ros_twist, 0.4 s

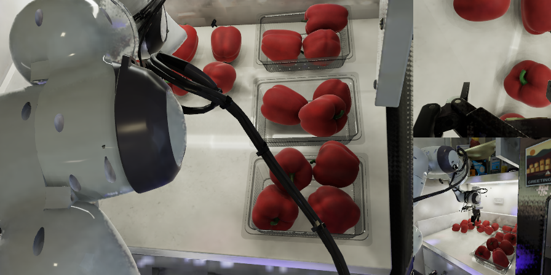R 662 72 101, 12 10 -99, 99 7 13, 87. Camera -34 -200 848, 57 18 -80, 1 -98 -21

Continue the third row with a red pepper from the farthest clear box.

twist: {linear: {x: 0.032, y: -0.114, z: 0.000}, angular: {x: 0.05, y: 0.00, z: -0.26}}
gripper: {position: 0.087}
